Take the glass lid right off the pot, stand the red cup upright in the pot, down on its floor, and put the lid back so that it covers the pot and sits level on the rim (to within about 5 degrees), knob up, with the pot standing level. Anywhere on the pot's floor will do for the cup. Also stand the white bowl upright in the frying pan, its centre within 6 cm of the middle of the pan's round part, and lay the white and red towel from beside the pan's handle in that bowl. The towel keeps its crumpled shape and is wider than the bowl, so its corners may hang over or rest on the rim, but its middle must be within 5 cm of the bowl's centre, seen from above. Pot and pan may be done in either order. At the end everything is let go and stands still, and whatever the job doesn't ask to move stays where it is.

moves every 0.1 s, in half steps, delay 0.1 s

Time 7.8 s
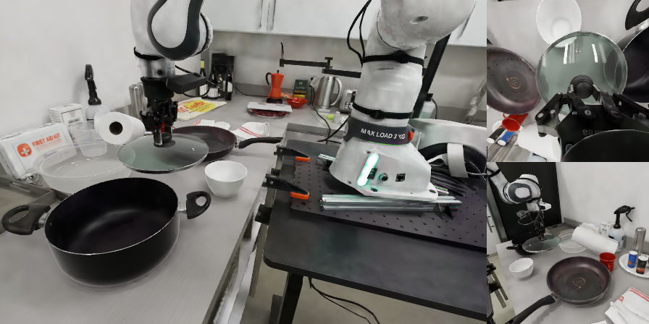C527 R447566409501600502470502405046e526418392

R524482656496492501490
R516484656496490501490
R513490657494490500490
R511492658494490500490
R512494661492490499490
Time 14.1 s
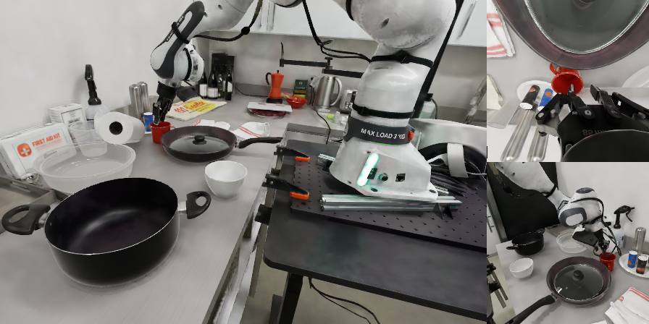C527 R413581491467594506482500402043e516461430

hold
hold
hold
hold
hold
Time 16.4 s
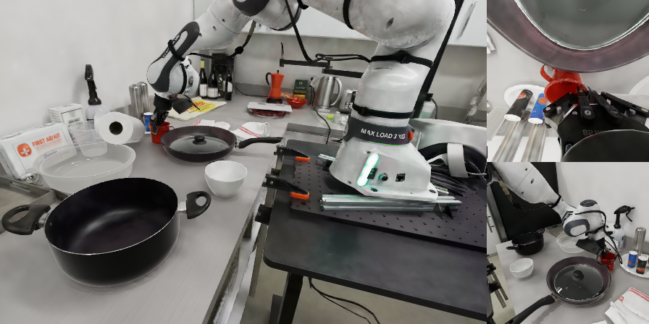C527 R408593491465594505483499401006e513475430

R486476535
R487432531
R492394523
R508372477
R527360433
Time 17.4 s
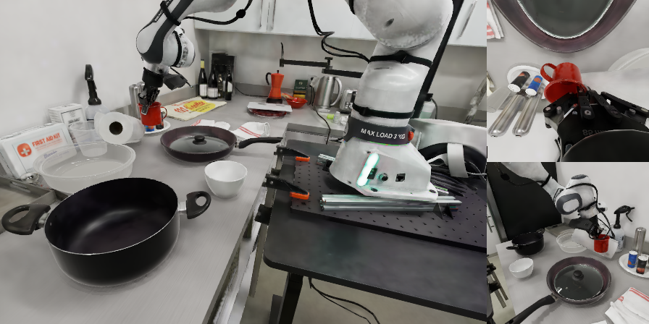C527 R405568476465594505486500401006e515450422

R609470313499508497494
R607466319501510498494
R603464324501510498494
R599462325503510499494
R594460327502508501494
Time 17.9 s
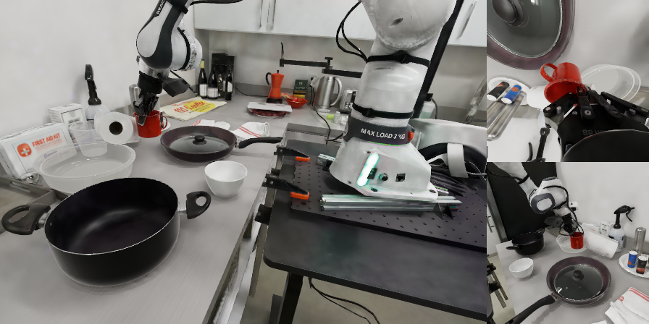C527 R416567441467594504487499401006e517433409

R587462327502508501494
R584462330501510503494
R577462332501510503494
R572464334501510503494
R566464334501510503494
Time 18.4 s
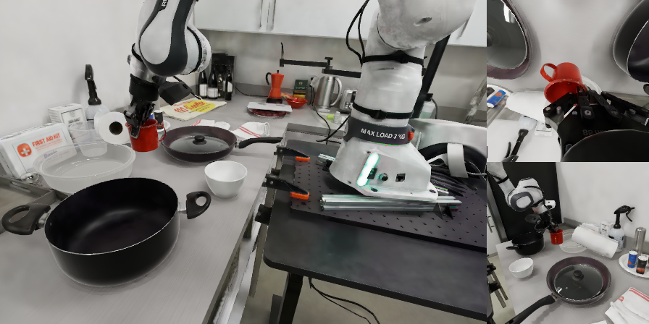C527 R424565407468595504487500401006e520423390

R561464335501510504494
R555466335499510504494
R550468337499510504494
R547470340499508504494
R544474342497508503494
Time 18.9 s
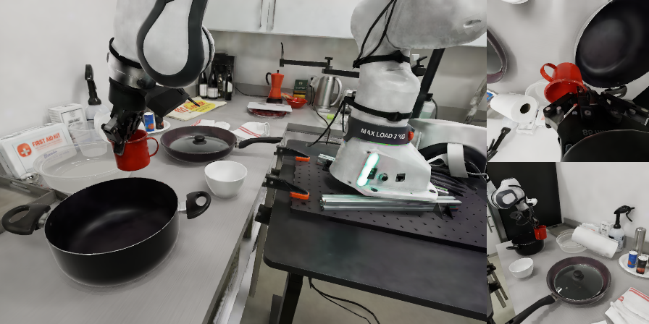C527 R429561373467594506487502401006e524419367

R545484344497510503494
R543496350496510501494
R539516387498510499494
R529536421499510497494
R516534472501510498494
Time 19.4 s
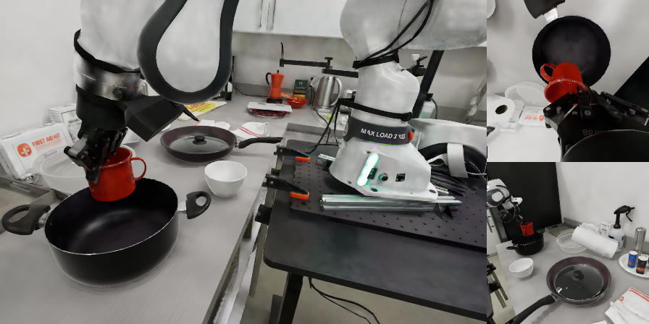C527 R435560341466594504488500401006e531419349

R507524505500510500494
R502510518500510500494
R504500518497510501494
R506496515497510501494
R509498511496510501494
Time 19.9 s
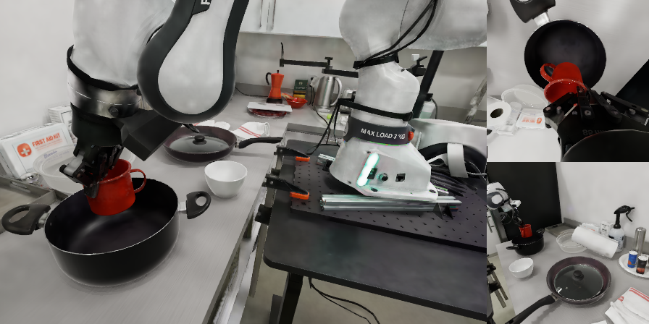C527 R435564338466594506487502401006e530422344

R509498510497508501494
R511498506
R511498506
R509498503
R507496498
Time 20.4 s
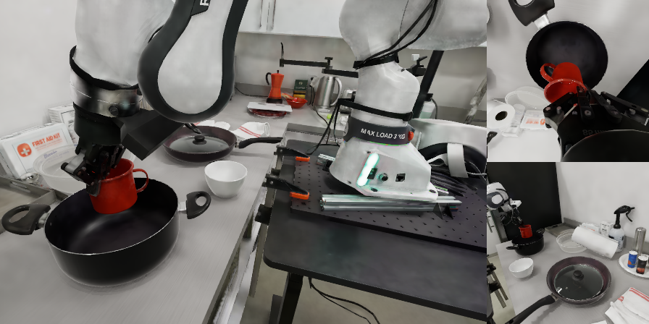C527 R435564339467594507482501402006e530421344

R505494498
R503494497
R503494499
R500496500
hold
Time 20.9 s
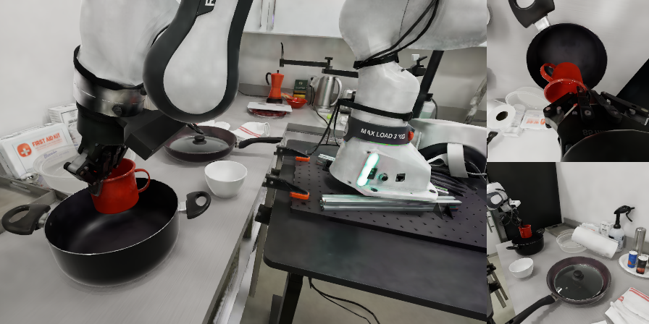C527 R436563339466594506482500402006e530421344

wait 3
R502524513
R502544526
R500576525
R497602520
R492620510
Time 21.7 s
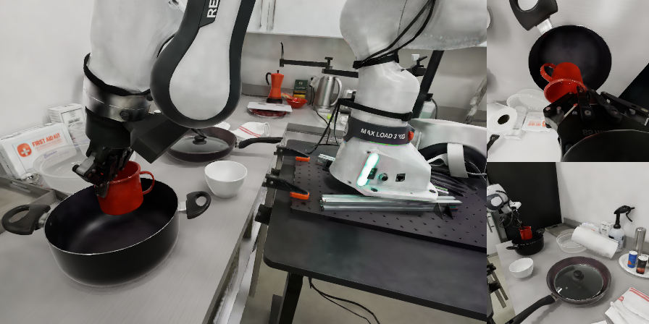C527 R437567342466594506481500402006e528423345

R489630502
R482616496
R479600493
R477578492
R478562490
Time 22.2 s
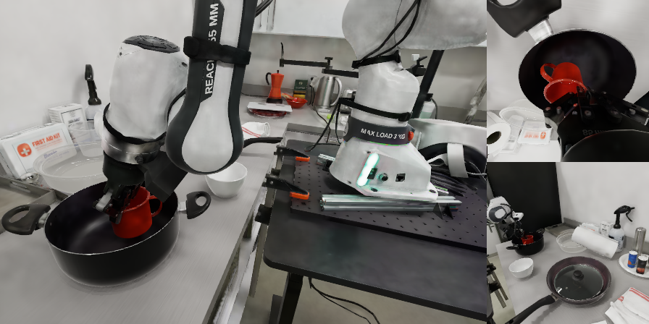C527 R439585344467594507482501402006e517434343

R480544491
R482532492
R486524493496498499531
R488520492496498499531
R488518492498498499529
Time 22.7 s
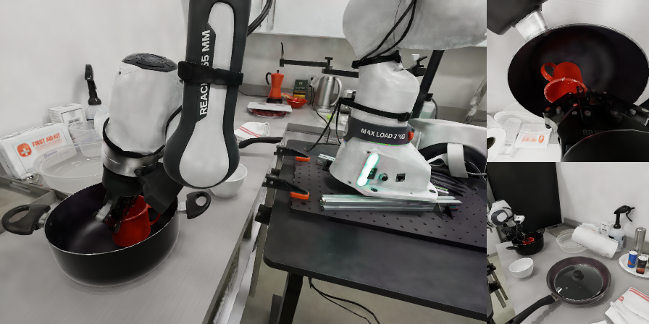C527 R438589344466594507482501402012e514438342

R490518492498498499520
R493486495498498499511
R496452499
R502410530501498498500
R513374561500498494500
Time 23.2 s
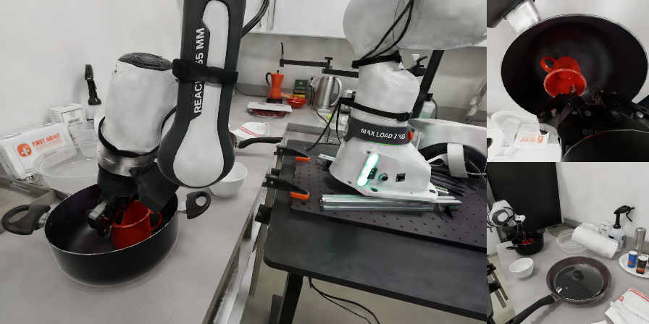C527 R435588342465594506482499402037e514437345

R531390612500500487511
R548418648498500482511
R559456673498498480516
R561482678498498480508
R561494673496498480513
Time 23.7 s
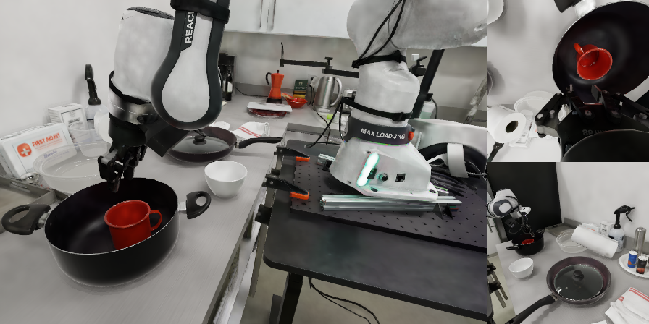C527 R435574365469595506481500402052e518425361

R556498661496496482507
R552498656496496482513
R550496655495496484508
R546496654495496484512
R540496654497496484506
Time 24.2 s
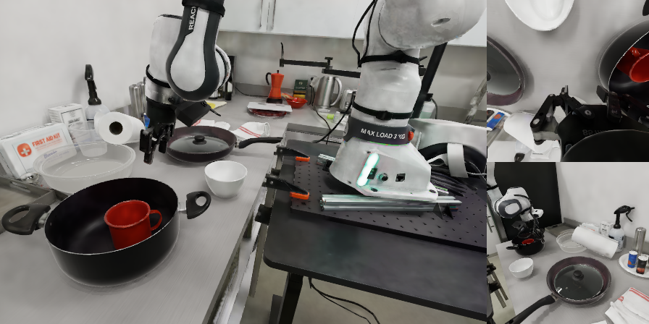C527 R442575400477597505480500402071e519423386

R535498656498496482513
R531500655498496482507
R529504654496496482510
R527510655495496484500
R526516657495496484500
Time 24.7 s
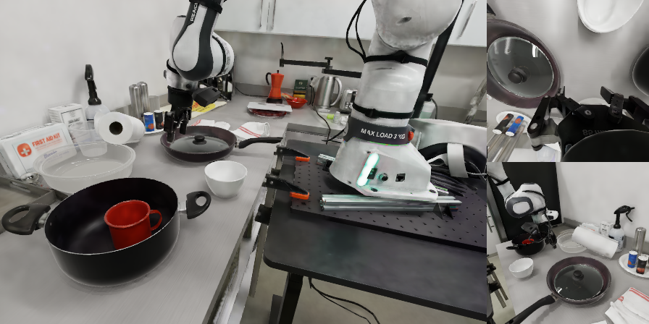C527 R449574433485599504479500402086e524424403

R524520658495496484500
R521522660496496482500
R518522661496496482500
R519534659496498482500
R521546660496498482500
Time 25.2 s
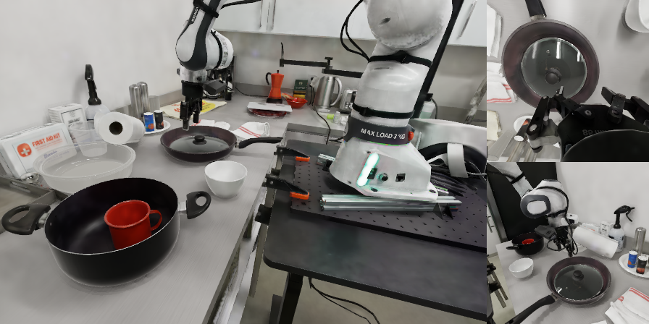C527 R454575464493600501479500402088e526430416

R515568622497496484500
R509584584500496487500
R501570540499496489500
R499548515501496492500
R498522506501496492500
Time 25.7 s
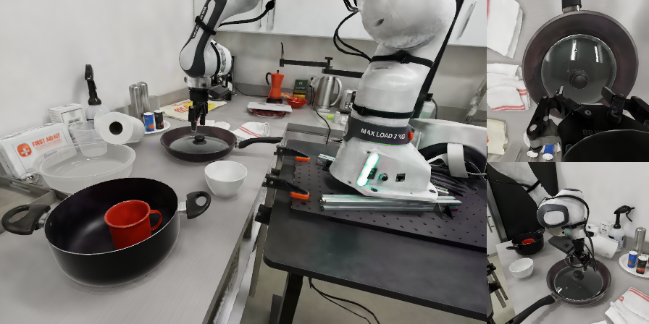C527 R456585483497600499478499402088e524442426

R501504503503496492500
R502498501503496492500
R504500499501496492500
R507500498500498494500
R508502501
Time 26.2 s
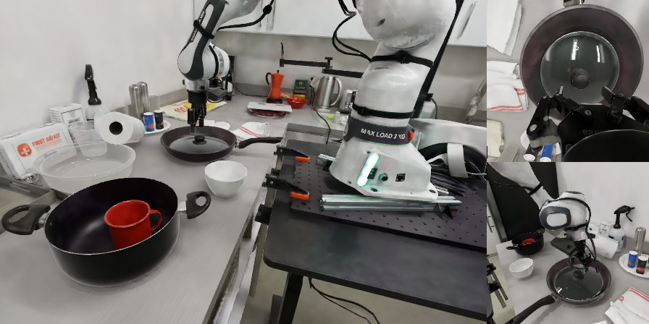C527 R455587483498600500480499402088e523444427

R506502502
R504502501
hold
hold
hold
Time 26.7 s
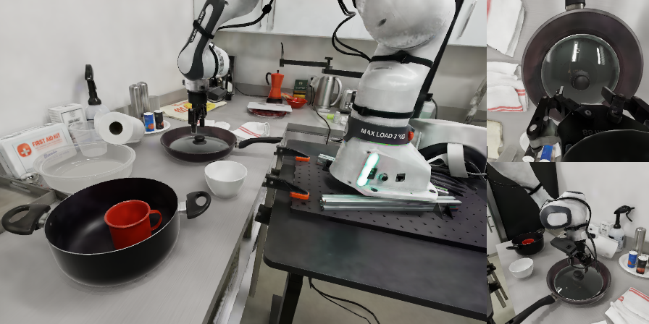C527 R456587484500600500481500402088e522444427

R501516498
R503530497
R505542498
R503548499
R499538504
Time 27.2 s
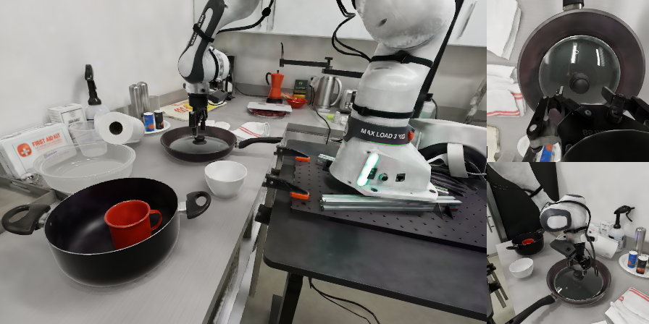C527 R458590483501600498480499402088e522446427

R494528506
R491516507505500504493
R491510507505500504493
R492508506505500504494
R492508506
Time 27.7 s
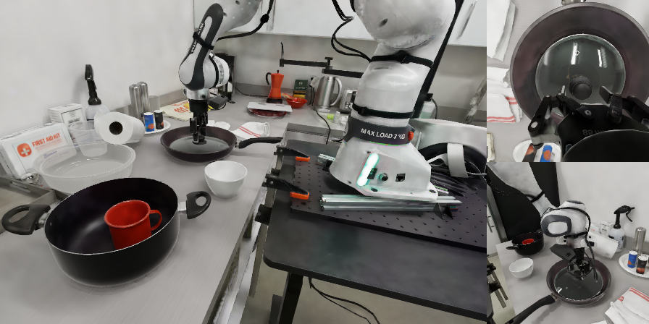C527 R458595482502600499480499402081e520449428

R494506506502500505460
R494506506502500505460
R494504506502500505460
R494502506502500505460
R494502506502500505460
